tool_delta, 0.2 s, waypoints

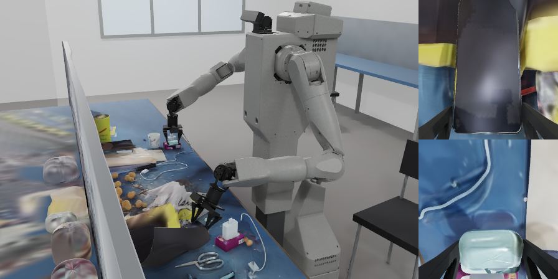R -205 808 2178, -1 100 -6, -98 -2 -19, 60. L -35 837 1360, -45 82 -35, -69 -7 72, 68. Camera 879, 0 34 94, 100 0 0

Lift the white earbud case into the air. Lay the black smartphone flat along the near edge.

R519491480499506498485 L500500474499501501482
